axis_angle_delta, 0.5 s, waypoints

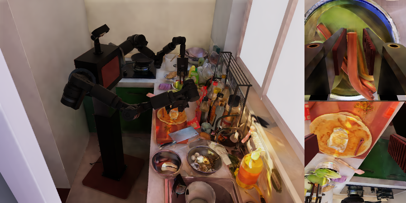R 511 -84 197, -28 41 -87, -83 -56 0, 85. L 425 489 99, 11 -25 -96, -92 -38 -1, 21. Camera 781 -1239 1084, -28 77 -56, 94 35 0

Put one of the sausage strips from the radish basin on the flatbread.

right position: -0.2 0.2 -0.1; rotation: -0.62 -0.56 0.55 0.1; gripper: 8.5
left position: 0.1 0.0 0.0; rotation: -0.01 -0.76 0.65 0.2; gripper: 0.9
